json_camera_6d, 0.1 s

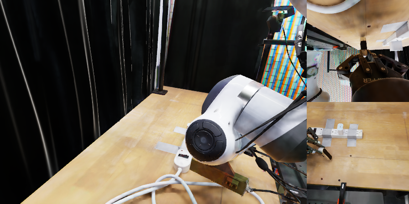R 249 129 605, 49 20 85, -80 -28 53, 25. Camera 426, 4 -92 -40
{"arm": {"position": [0.249, 0.129, 0.605], "rotation": [-0.342, 0.940, -0.020, -0.803, -0.281, 0.525], "gripper": 0.025}}

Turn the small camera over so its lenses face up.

{"arm": {"position": [0.241, 0.149, 0.604], "rotation": [-0.335, 0.942, -0.016, -0.791, -0.272, 0.548], "gripper": 0.000}}
